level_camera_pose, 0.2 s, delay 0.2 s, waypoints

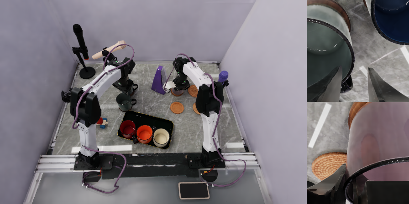R 213 779 573, 1 100 -2, -49 2 87, 8. L -146 737 514, -19 96 21, 51 -8 86, 30. Camera 858, 2 86 51, 100 -2 0
R553695393501600498451502587008 L464684379481596521551492586030

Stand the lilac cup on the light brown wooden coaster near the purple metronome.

R553694393501600498450502587030 L464684378481596521551491585030
